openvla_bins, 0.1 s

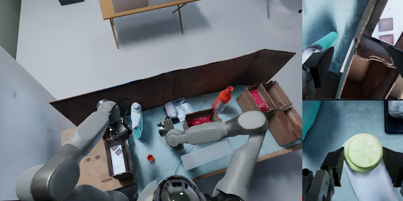R 87 190 1187, -11 0 99, 95 -28 11, 49. L -159 202 1007, 7 52 85, -79 55 -27, 74. Camera 1307, -2 -47 -88

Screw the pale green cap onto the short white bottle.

128 128 126 128 128 128 195 140 139 137 129 135 140 196
